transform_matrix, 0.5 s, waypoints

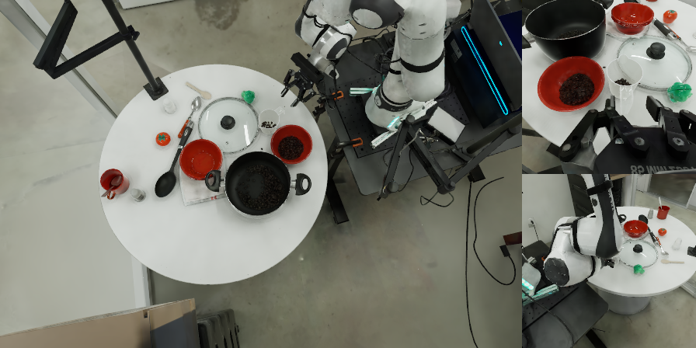R 327 -154 123, 71 30 -64, 39 -92 0, 53. Camera 626 450 1430, -8 -26 -96, -95 31 0
matrix: 0.590 0.388 0.708 0.327 0.246 -0.922 0.300 -0.154 0.769 -0.003 -0.639 0.123; gripper: 0.053

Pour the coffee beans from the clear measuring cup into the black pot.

matrix: 0.592 0.388 0.706 0.335 0.251 -0.922 0.296 -0.151 0.766 0.002 -0.643 0.107
